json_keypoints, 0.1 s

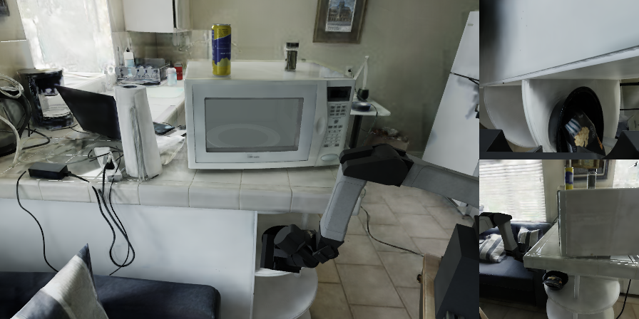R 478 28 -223, 66 -44 -60, 23 -65 73, 43. Camera 260 778 464, 43 -80 -42, -88 -48 2
{"arm": {"points": [398.0, 80.7, -151.1, 470.5, 48.0, -246.3, 484.9, 7.1, -200.3]}}

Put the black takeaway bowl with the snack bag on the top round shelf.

{"arm": {"points": [397.4, 79.8, -147.2, 468.3, 45.8, -243.2, 482.5, 4.8, -197.4]}}
